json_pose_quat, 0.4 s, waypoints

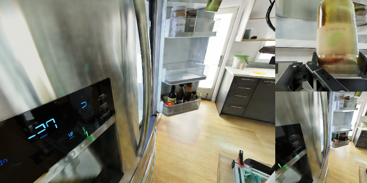R 385 -380 826, 89 -30 -33, 31 95 -3, 69. Camera 322 455 607, 52 -74 -43, -82 -57 -3
{"arm": {"position": [0.385, -0.380, 0.826], "rotation": [0.570, 0.122, 0.806, -0.103], "gripper": 0.069}}

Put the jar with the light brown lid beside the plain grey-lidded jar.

{"arm": {"position": [0.376, -0.371, 0.835], "rotation": [0.577, 0.131, 0.801, -0.098], "gripper": 0.028}}
